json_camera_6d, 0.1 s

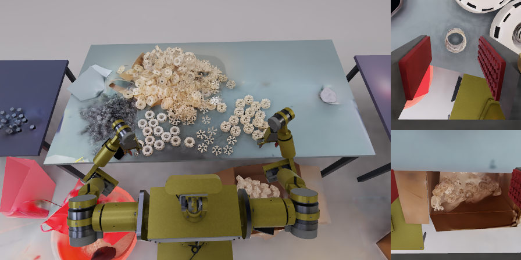R 418 94 1354, 1 48 88, 100 -5 2, 83. L -365 135 1411, -1 45 89, 96 -25 13, 41. Camera 1367, 0 -46 -89
{"right": {"position": [0.418, 0.094, 1.354], "rotation": [-0.053, -0.878, 0.476, 0.999, -0.051, 0.017], "gripper": 0.083}, "left": {"position": [-0.365, 0.135, 1.411], "rotation": [-0.282, -0.857, 0.432, 0.959, -0.248, 0.134], "gripper": 0.041}}

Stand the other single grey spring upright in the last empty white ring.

{"right": {"position": [0.419, 0.094, 1.354], "rotation": [-0.053, -0.878, 0.476, 0.999, -0.051, 0.017], "gripper": 0.083}, "left": {"position": [-0.364, 0.140, 1.419], "rotation": [-0.277, -0.859, 0.430, 0.961, -0.246, 0.128], "gripper": 0.041}}
